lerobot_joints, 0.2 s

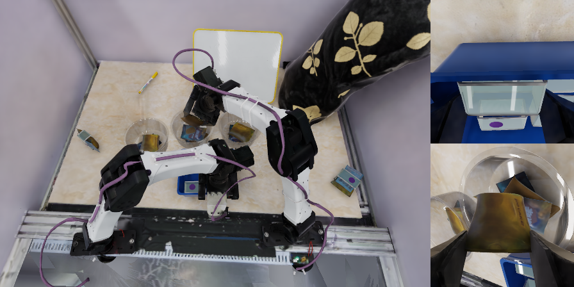R joints 34 116 96 -36 -3 54, 401 4 122, 43 35 -83, -24 -84 -48, 68. L joints -68 123 96 -66 4 114, 175 -67 43, -9 3 -100, 3 100 2, 74. Camera -123 -47 864, 49 -2 -87, -5 -100 0
{"right_j1.pos": 33.6, "right_j2.pos": 115.8, "right_j3.pos": 95.6, "right_j4.pos": -35.6, "right_j5.pos": -2.6, "right_j6.pos": 54.5, "right_grip.pos": 77, "left_j1.pos": -67.6, "left_j2.pos": 123.1, "left_j3.pos": 96.1, "left_j4.pos": -66.4, "left_j5.pos": 3.8, "left_j6.pos": 113.9, "left_grip.pos": 85}

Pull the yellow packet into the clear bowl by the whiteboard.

{"right_j1.pos": 33.6, "right_j2.pos": 115.8, "right_j3.pos": 95.6, "right_j4.pos": -35.6, "right_j5.pos": -2.6, "right_j6.pos": 54.5, "right_grip.pos": 74, "left_j1.pos": -67.5, "left_j2.pos": 122.7, "left_j3.pos": 96.1, "left_j4.pos": -66.2, "left_j5.pos": 3.8, "left_j6.pos": 113.9, "left_grip.pos": 38}
